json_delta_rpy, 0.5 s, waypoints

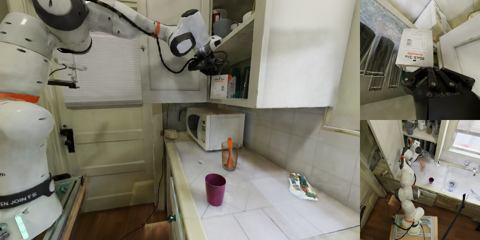R 789 84 484, 69 34 -64, -45 89 -1, 0. Camera 260 -535 384, 44 88 -18, 90 -44 -1

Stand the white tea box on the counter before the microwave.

{"arm": {"position": {"x": -91.0, "y": -25.8, "z": 24.3}, "rotation": {"roll": 1.4, "pitch": -1.0, "yaw": -3.3}}}
